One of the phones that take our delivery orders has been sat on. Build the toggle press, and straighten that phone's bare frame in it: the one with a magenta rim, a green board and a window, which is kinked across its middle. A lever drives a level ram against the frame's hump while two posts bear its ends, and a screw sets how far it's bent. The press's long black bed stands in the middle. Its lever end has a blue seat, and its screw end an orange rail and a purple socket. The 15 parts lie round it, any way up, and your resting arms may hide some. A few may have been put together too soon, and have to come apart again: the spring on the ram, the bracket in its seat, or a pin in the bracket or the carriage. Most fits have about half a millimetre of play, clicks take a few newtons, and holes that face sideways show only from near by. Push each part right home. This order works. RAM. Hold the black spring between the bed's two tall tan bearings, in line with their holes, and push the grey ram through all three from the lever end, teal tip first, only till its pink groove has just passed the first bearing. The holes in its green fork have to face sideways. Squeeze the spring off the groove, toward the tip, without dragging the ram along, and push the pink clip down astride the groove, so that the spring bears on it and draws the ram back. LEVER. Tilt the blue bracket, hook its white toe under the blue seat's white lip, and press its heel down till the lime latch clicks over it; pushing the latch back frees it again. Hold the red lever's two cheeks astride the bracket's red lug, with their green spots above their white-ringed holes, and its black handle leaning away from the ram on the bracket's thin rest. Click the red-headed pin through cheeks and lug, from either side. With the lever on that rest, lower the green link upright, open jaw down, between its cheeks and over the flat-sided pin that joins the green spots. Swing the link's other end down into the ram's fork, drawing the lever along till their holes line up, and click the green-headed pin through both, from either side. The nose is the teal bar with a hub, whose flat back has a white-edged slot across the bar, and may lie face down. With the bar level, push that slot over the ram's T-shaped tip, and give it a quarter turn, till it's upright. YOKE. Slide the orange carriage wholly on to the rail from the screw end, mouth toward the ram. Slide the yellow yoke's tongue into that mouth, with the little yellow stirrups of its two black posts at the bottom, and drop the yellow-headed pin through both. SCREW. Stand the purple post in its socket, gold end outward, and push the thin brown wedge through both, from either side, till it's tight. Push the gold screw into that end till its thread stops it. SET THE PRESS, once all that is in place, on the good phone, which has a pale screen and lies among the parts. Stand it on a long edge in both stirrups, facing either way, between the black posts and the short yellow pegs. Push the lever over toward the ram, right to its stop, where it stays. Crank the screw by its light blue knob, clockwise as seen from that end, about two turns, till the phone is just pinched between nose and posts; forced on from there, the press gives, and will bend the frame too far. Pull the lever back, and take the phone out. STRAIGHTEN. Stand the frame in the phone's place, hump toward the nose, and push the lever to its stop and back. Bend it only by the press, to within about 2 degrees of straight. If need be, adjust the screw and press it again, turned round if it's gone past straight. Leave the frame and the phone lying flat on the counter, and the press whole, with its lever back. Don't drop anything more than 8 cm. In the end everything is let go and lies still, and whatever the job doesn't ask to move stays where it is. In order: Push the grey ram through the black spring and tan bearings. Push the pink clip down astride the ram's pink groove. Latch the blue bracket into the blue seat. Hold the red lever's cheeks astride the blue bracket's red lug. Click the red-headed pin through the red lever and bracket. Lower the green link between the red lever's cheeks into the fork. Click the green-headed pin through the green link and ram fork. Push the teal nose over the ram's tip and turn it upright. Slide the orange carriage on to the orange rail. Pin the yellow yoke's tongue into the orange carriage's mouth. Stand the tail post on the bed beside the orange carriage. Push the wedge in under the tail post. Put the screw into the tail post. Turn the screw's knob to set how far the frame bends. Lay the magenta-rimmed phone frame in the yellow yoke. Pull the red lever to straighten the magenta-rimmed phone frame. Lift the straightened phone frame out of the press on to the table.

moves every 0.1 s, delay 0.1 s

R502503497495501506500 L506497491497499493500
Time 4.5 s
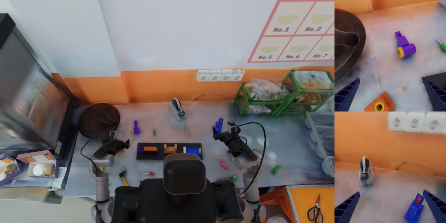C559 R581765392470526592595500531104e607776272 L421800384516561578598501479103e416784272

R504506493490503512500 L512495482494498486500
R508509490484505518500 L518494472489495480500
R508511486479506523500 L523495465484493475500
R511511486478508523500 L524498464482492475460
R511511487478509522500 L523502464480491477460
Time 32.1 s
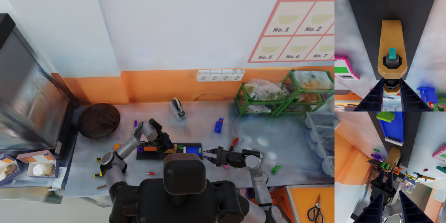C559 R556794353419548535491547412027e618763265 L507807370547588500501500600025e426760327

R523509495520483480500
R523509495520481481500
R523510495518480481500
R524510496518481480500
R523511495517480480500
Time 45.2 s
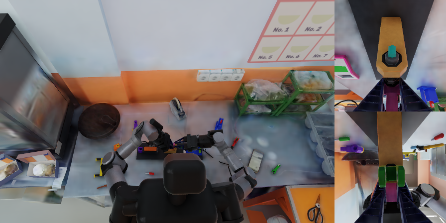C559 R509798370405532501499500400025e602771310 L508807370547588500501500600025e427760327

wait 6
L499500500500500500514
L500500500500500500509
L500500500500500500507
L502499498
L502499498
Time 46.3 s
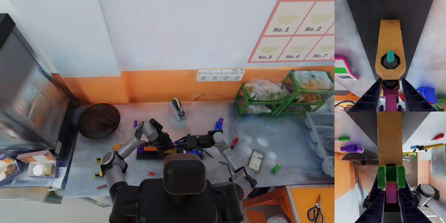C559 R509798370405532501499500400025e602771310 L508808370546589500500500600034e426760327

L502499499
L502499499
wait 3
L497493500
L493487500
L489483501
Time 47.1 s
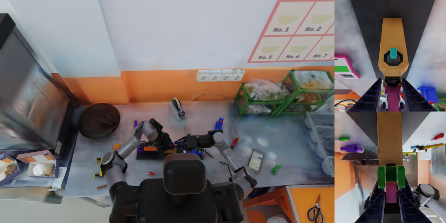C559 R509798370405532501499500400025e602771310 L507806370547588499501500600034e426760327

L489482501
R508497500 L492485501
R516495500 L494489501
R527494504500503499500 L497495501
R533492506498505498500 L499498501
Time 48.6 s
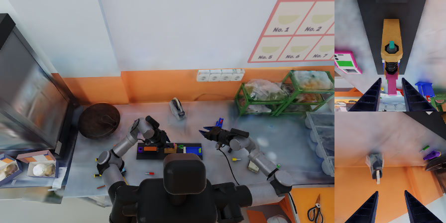C559 R556788395442561553423480439044e628734297 L503799370547589500500500600034e423756328

R523502515495514495500
R528500519494517494500
R522501514494514495500
R529504520494518493500
R543514528490527491500
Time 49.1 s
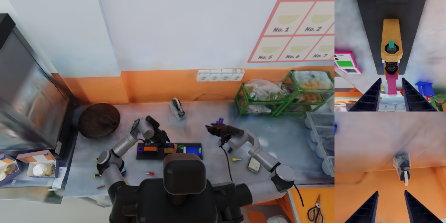C559 R567788402461571559409481463044e628727300 L503799370547589500501500600034e422756328

R546521532489530491500
R545526532489529492500e475535535
R538529526491524493500e473534532
R531527522493520495500
R524523515494515496500
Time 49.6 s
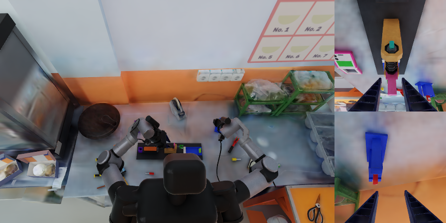C559 R590800416501585553401493514044e619740315 L503799370547589500501500600034e422755328

R518518510496511497500
R512512507498507497500e485514509
R508509505498505498500e487514506
R504504502499503500500
R503500501
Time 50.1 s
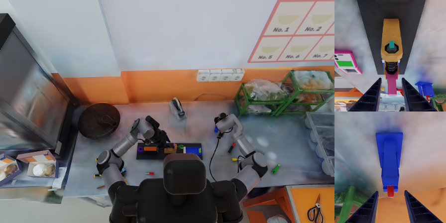C559 R598810421515588545405500532044e610748323 L503799370547588500501500600034e422755328

hold
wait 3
R502509504
R502518508
R501520508
R502517508
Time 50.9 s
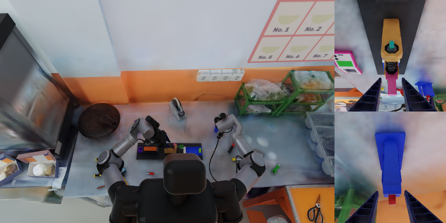C559 R599814423516588545406500533044e608750324 L503799370547588500501500600034e422755328

R502513507e489511504
R502511506e489510503
R502508503
R502505503
R500502502
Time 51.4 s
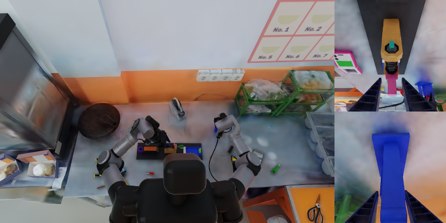C559 R601819425516588544406500533044e604753326 L503799370547588500501500600034e422755328

hold
hold
hold
R500500501500500500460
R500501501500500500460
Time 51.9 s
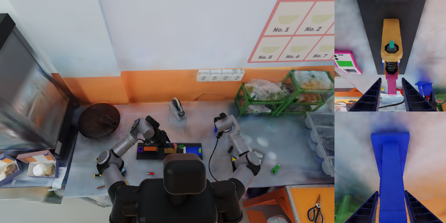C559 R601820426516588544406500533037e603753326 L503799370547588500501500600034e422755328

R499501500500500500470
R499501500500500500470
R499501500500500500470
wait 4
R500494500 L493500500
R500487499 L486500499
R491479497498494499490 L480501498
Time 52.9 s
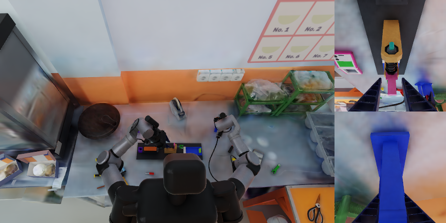C559 R600819426516588544406500533030e603753326 L501799370547588500501500600034e421755327

R482474496497488498490 L477501497
R467480490495478497490 L477501498
R457489482493470496490 L479501498
R454494477493468496490 L483501498
R456493475494469496490e500501499 L486501498
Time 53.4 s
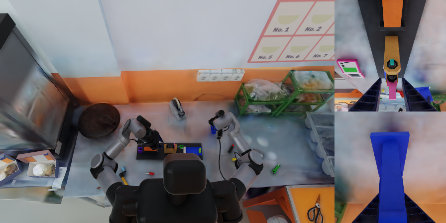C559 R584813419504592538400506496030e606749327 L491799370547588500500500600034e414755323

R458493472495468497490e500503499 L493501498
R456494469495468498490 L497501499
R462495467495469497490
R463495465496468498490
R467496465497469498490
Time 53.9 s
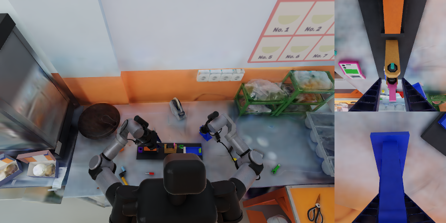C559 R563811405490596527417507445030e606749326 L488799369547588500500500600034e413754322

R470497465497470498490
R475498467497474499490
R479498471498477500490
R482499471498478500490
R483500471498479500490e496507500
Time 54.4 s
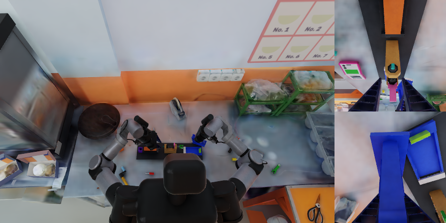C559 R547811387481597514456504410030e606749327 L488799369547589500501500600034e412754322

R484501472498480500490e496507499
R484500473498481501490 Le497495500
R490500478499484500490 Le497495500
R492500483500487500490
R495499488500491500490
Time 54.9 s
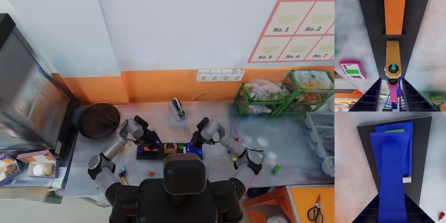C559 R538812373477597502492501400030e605751326 L488799369547589500501500600034e412753322

R496499491499494500490
R499499496500497500490
hold
R501499501
R501499502
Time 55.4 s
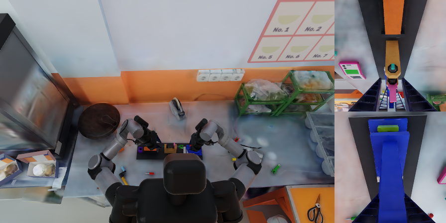C559 R536812369477597500500500400030e604752327 L488799369546589500501500600034e412753322

R501498502
R501498501
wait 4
R500502500
R500504500
R499505500
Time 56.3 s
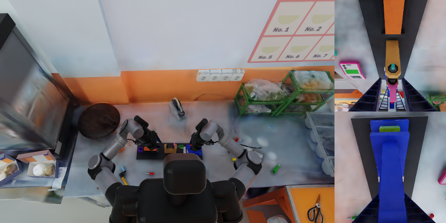C559 R537812370477597501500501400030e604751326 L488799369547589500501500600034e412753322

R498505500
R499504499
R499502499
hold
hold
